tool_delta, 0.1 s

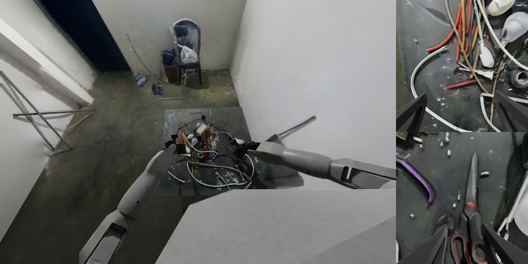R 306 877 269, -19 97 16, 70 2 71, 45. L -156 783 255, -2 97 25, 100 0 10, 89. Base. Head -17 63. Camera 923, 0 89 46, 100 0 0

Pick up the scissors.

R502507501499500500501 L500500500 B500500500
